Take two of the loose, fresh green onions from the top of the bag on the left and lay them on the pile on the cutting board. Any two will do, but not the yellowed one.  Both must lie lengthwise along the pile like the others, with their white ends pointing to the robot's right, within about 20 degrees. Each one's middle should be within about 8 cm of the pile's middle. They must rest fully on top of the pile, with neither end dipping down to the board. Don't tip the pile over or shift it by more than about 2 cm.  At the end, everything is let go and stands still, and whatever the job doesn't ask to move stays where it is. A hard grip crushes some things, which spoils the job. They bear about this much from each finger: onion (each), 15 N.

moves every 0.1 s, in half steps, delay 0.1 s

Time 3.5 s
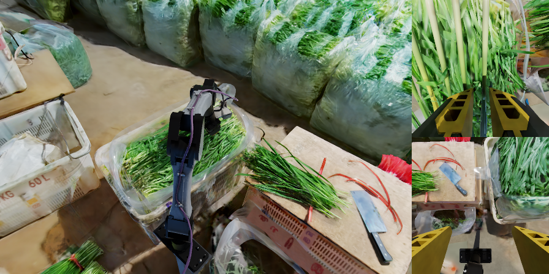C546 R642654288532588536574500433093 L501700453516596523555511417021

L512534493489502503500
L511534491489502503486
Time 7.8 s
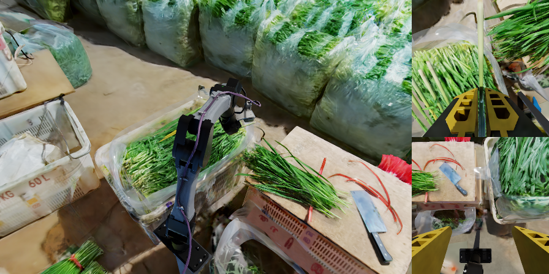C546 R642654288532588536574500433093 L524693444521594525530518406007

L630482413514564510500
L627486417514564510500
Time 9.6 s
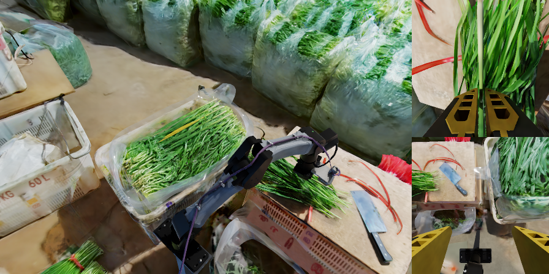C546 R642654288532588536574500433093 L594716406523597511440523423007

L498506493
L498508493
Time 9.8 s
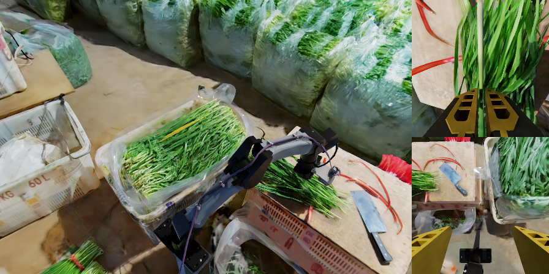C546 R642654288532588536574500433093 L595715406523597511440523423007

L497508495
L497508497
L497506497
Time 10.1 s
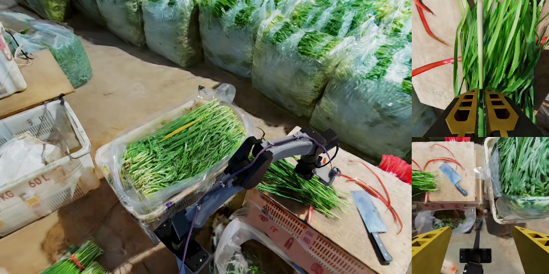C546 R642654288532588536574500433093 L595715405523597511440523423007

L496506499
L498506499
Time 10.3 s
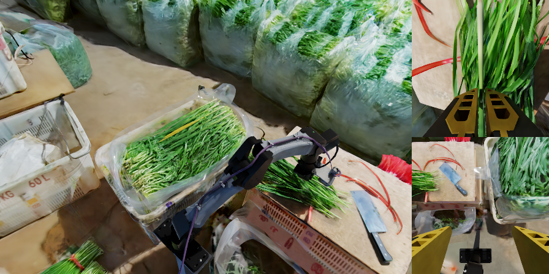C546 R642654288532588536574500433093 L595716405522597511440523423007

L498504499
hold
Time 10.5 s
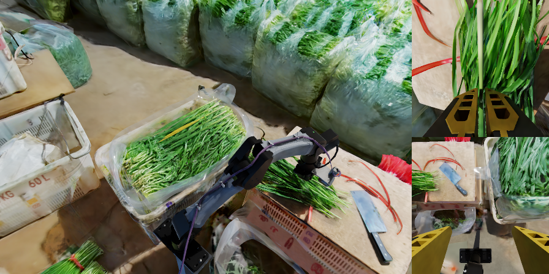C546 R642654288532588536574500433093 L594716405522597511440522423007

hold
hold
L498502499500500500514
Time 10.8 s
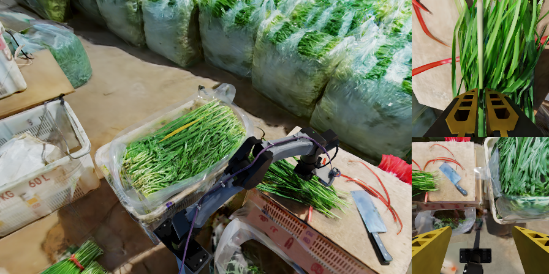C546 R642654288532588536574500433093 L594716405522597511440522423007

L498502499500500500514
L498502499500500500508
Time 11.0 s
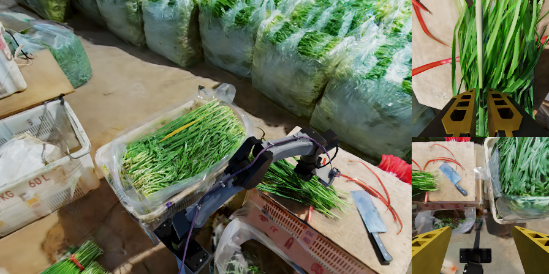C546 R642654288532588536574500433093 L594716405522597511440522423016

hold
hold
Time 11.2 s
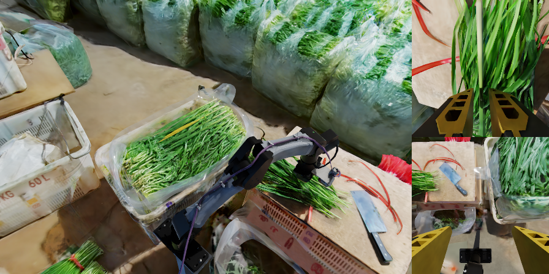C546 R642654288532588536574500433093 L594716405522597511440522423020

hold
L498484501501500496500
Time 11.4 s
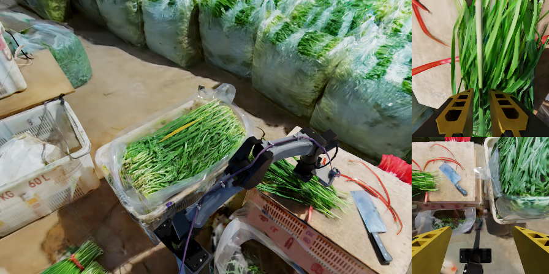C546 R642654288532588536574500433093 L594716405522597511440522423020

L496466501504500495500
L481436507505496491500
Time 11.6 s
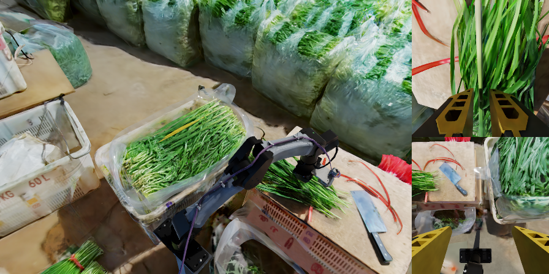C546 R642654288532588536574500433093 L594717405522597511440522424020

L469408514506494487500
L438382530504482485500
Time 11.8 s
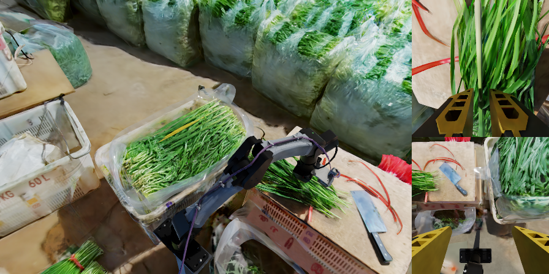C546 R642654288532588536574500433093 L594716405522597511440523424020

L413362551505472481500
L387358572502458478500
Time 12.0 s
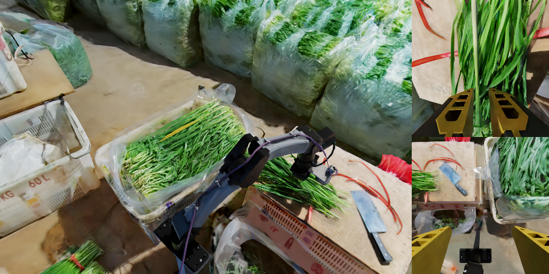C546 R642654288532588536574500433093 L589711406522597512442523422020

L372362581500448477500
L364384581496440476500
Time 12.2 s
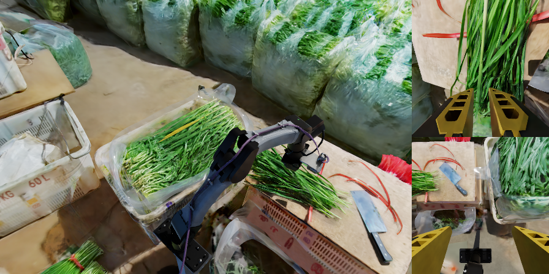C546 R642654288532588536574500433093 L579702413524596516451526417020

L361404574492438477500
L361422567488434476500
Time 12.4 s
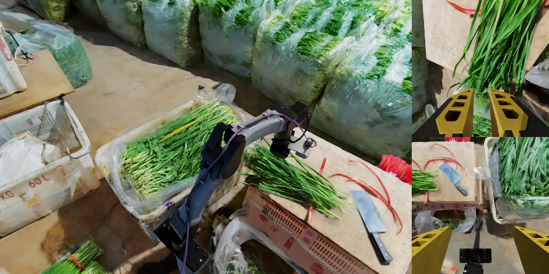C546 R642654288532588536574500433093 L567696421524595520466528410020

L363428568488432476500
L363434568490432475500
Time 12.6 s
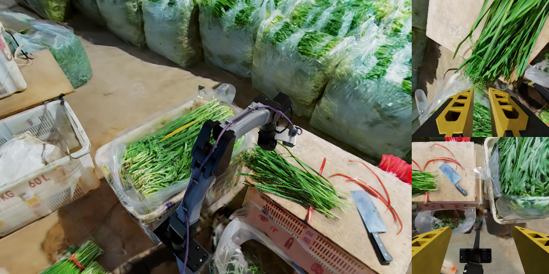C546 R642654288532588536574500433093 L554693428523595521482526405020

L363434568492432475500
L361440567496434476500
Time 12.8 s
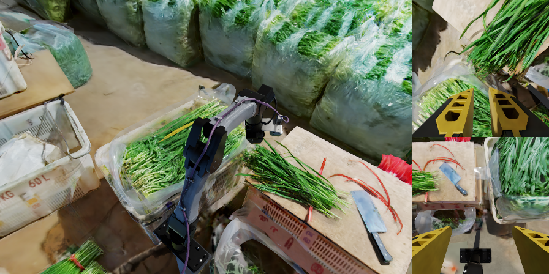C546 R642654288532588536574500433093 L542691435522595523501523403020

L361444567498434477500
L370448564502442478500
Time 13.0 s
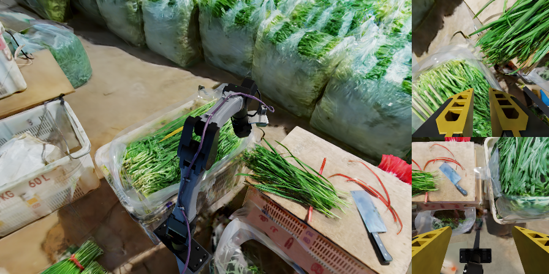C546 R642654288532588536574500433093 L529689441520595525519521404020

L377448561505450481500
L400450555509460484500
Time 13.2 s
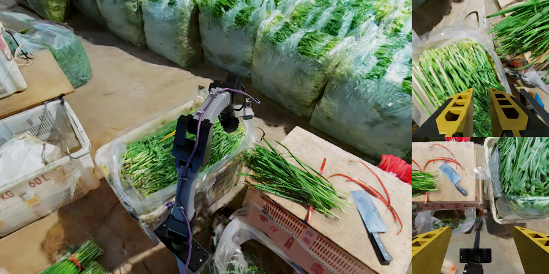C546 R642654288532588536574500433093 L516689447517595527534520408020

L417450552511468484500
L442456544512476487500
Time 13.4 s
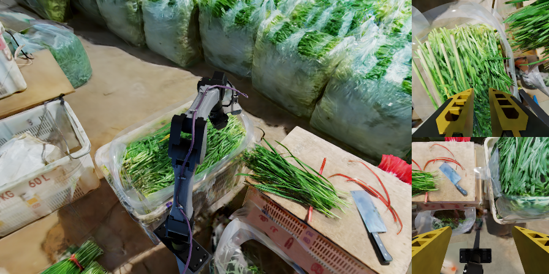C546 R642654288532588536574500433093 L506688451515595529544520412020

L458466538510482488500
L482474528507488490500
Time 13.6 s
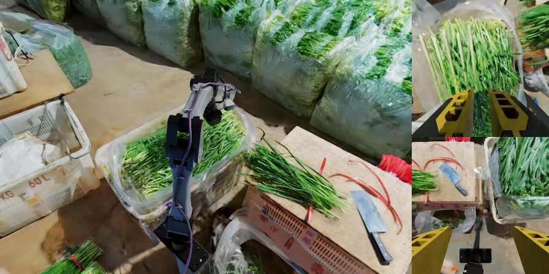C546 R642654288532588536574500433093 L501686453514594532549521416020

L498476522505492489500
L506476516505494489500
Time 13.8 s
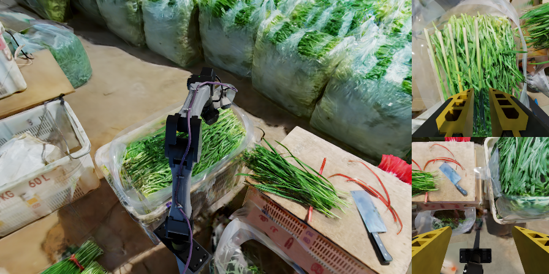C546 R642654288532588536574500433093 L499686455514594532551521417020

L506474514505496489500
L505474512507496490500
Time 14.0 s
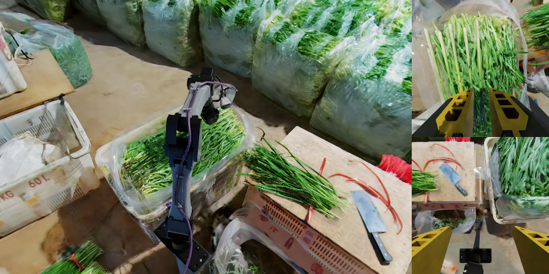C546 R642654288532588536574500433093 L499687455514594532551521417020

L505474512507496490500
L503478511505496491500
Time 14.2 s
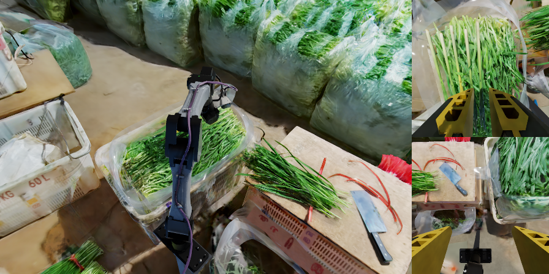C546 R642654288532588536574500433093 L499686455515593532552520417020

L504480509506496493500
L503488505
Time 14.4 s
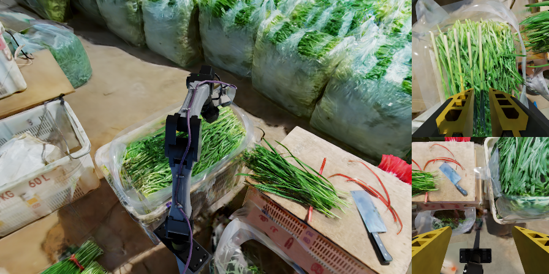C546 R642654288532588536574500433093 L499684456517593534553521418020

hold
hold
